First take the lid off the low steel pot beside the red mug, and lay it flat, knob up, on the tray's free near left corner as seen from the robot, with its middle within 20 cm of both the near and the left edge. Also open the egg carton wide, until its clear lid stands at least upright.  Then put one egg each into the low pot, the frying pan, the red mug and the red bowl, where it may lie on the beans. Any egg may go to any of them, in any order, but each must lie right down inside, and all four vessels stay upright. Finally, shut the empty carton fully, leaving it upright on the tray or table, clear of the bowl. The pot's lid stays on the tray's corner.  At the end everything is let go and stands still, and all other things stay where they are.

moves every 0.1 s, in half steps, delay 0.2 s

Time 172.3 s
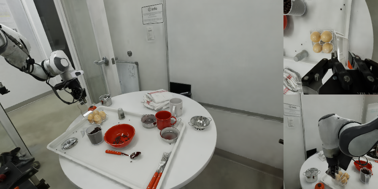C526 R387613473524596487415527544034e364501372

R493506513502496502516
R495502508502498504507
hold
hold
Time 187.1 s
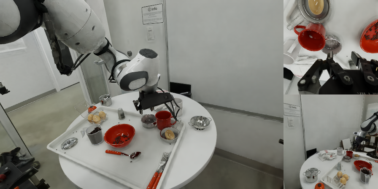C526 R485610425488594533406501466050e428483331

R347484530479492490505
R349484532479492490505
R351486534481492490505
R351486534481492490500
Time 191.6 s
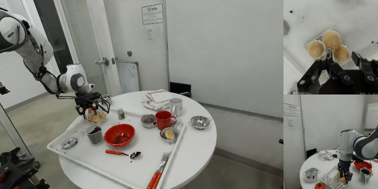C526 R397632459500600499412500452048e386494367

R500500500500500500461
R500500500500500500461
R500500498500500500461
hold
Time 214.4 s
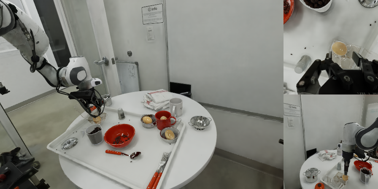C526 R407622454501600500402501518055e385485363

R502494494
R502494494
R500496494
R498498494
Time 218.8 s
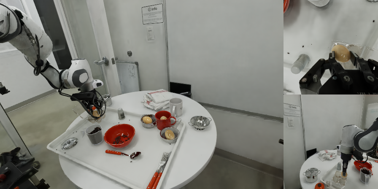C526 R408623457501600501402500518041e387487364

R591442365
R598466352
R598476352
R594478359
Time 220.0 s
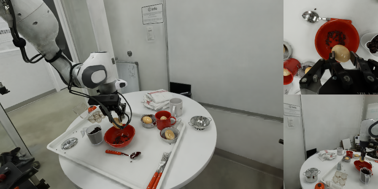C526 R450614411501600497402501518041e401468344

R492496499
R492494503
R492492503
R492492503
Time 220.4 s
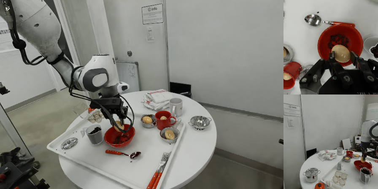C526 R451616409500600497402501518041e402469343

R490492501
R492492499
R494492498
R496490496
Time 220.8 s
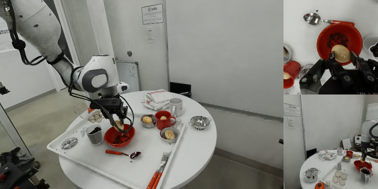C526 R451616409500600499402500517041e402469343

R498492496
R500494498
hold
hold
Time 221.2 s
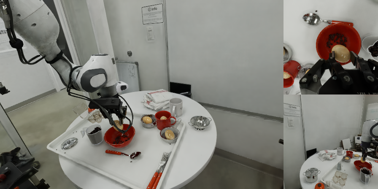C526 R450615409500600500402500517041e402468342

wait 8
R504528502
R506554502
R506572502
R507580507
R509578511
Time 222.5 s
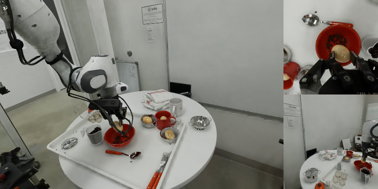C526 R450616408499600500402500517041e402468342

R509572513
R509550513
R509530515
R511514515
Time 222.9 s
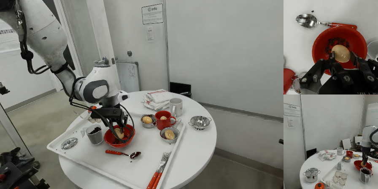C526 R449627407499600499402499517041e405474347

R511506515
R509506513502500498519
R507506511502500498519
R505508508502500498519
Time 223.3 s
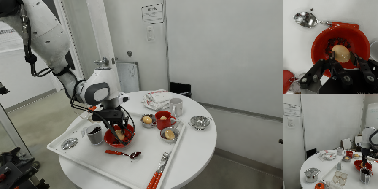C526 R450629408499600499402500517041e406476348

R503508506500500498512
R502506502
hold
hold
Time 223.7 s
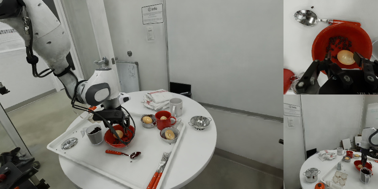C526 R450630409500600500402500517060e407477348

hold
hold
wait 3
R500474498
R502450498
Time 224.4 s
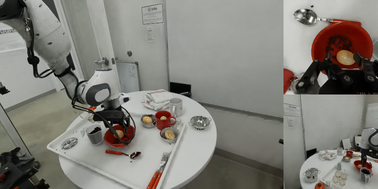C526 R450630409500600500401500517060e407477349

R496422500
R486398499
R453384508496494500500
R424378518496488500500
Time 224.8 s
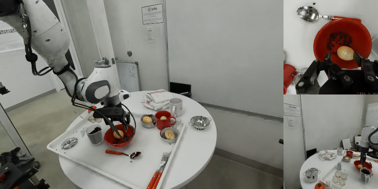C526 R452625411501600502401501517060e405475348

R391408533495470494500
R370442542493456489500
R360472547491448485495
R361490551491444483495
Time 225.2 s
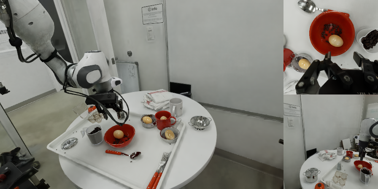C526 R442611419503600503400503506060e397467344

R369494555494444481495
R377494560495444482500
R384496567498442480500
R388496573498442480500
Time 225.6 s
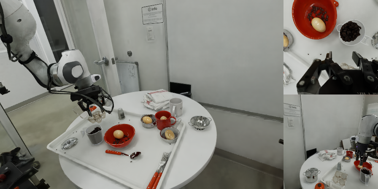C526 R419609430510599502404510476054e387465347

R389500579498442480500
R391504583498442480500
R391506585498442480494
R393506585496440480494
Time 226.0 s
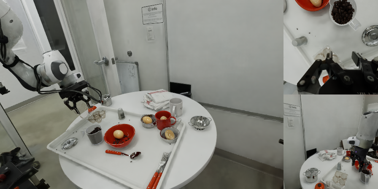C526 R398607441517598507417518447052e378467351

R401508580495448482494
R407508577495456484500
R431508563495472486500
R450510550495482490500
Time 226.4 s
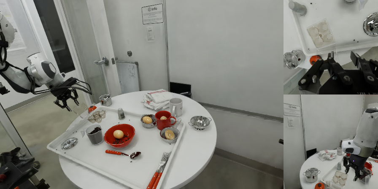C526 R378608454522597514438525426046e370471355

R479508532495492492500
R500506520495496494500
R513504509495498494500
R516500503497498494500
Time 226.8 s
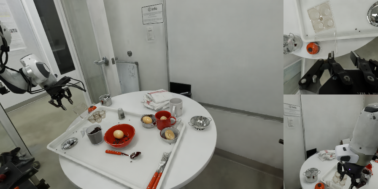C526 R368609460523596516445526420045e366475359

R514500501496498496500
R514500499496498496500
R512500499
R508500499
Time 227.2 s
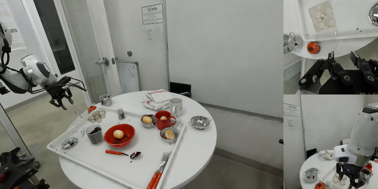C526 R368609461524596515446526420045e365476359

R504500500
hold
hold
hold
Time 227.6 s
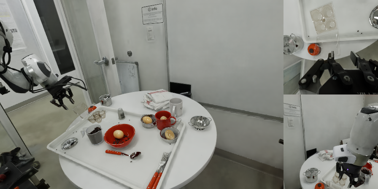C526 R370609461526596514447526419045e366476360

hold
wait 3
R506520500
R510540503498502498500
R515556507498502496495
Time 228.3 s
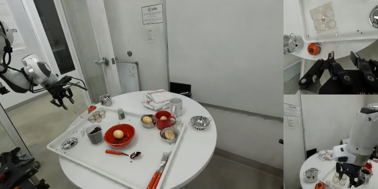C526 R370609461525596514447526419045e366477360

R517566513500502496495
R519562516502502496492
R519556518
R514548521506502498493
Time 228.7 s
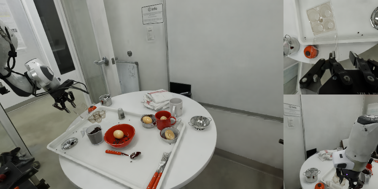C526 R371616461526596512448524418039e367481363

R512542521506502500500
R508528521508504501500
R506516519508504501500
R503506516508502501500
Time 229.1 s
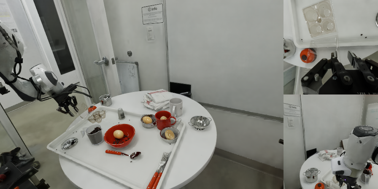C526 R373624461527596510448524418031e367486366

R501500512508502501500
R501500510508502501469
R501500510508502501469
R502502506506502500472
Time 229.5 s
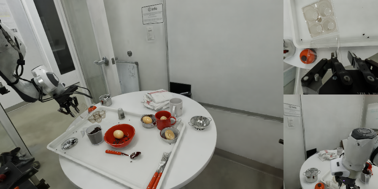C526 R374625462527596511448524418030e367488367

R500502502504502498481
R498500498502502498490
R496500496
R496498496
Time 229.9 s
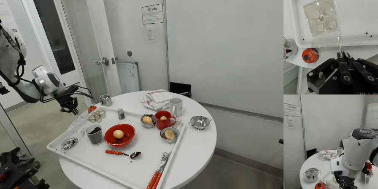C526 R374625464527595513447526419003e367488367

R498498496
R500498496
R502498496
R502498496
